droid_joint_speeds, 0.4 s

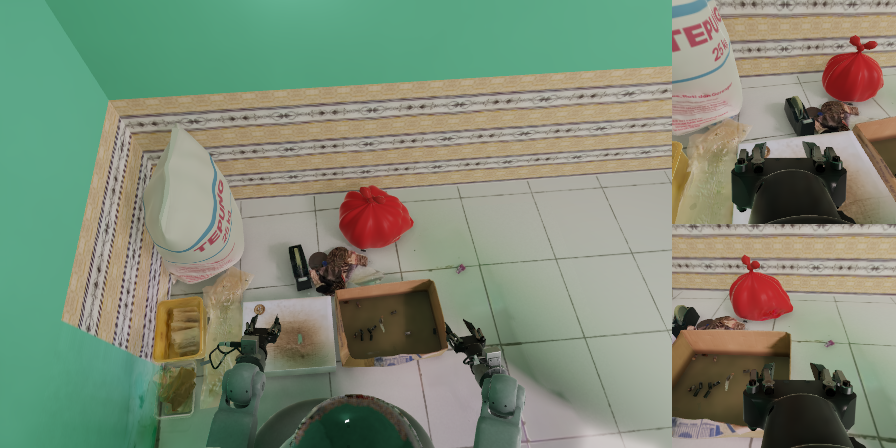R joints -82 79 51 105 -3 -31 -34, 431 -335 223, 76 17 -62, 21 -98 -1, 57. L joints 85 -80 -31 -113 -13 38 -4, 430 243 229, 75 -1 -66, -1 -100 1, 57. Camera 69 21 1528, 47 1 -88, 4 -100 0

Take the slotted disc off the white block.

[0.34, 0.02, -0.25, -0.31, -0.17, -0.42, 0.23, 0.59, -0.71, 0.41, 0.50, 0.54, -1.70, 0.09, -1.66, 0.46]
